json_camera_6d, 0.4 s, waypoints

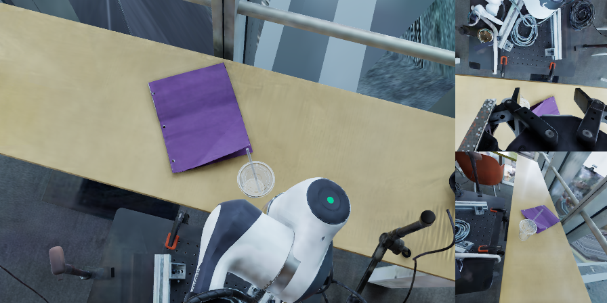R 48 178 1020, -28 32 91, -96 -18 -23, 88. Camera 1422, 0 -27 -96
{"arm": {"position": [0.048, 0.178, 1.020], "rotation": [-0.090, 0.930, -0.357, -0.957, -0.181, -0.229], "gripper": 0.088}}

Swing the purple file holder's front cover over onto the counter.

{"arm": {"position": [0.050, 0.125, 1.069], "rotation": [-0.256, 0.897, -0.361, -0.933, -0.327, -0.150], "gripper": 0.081}}
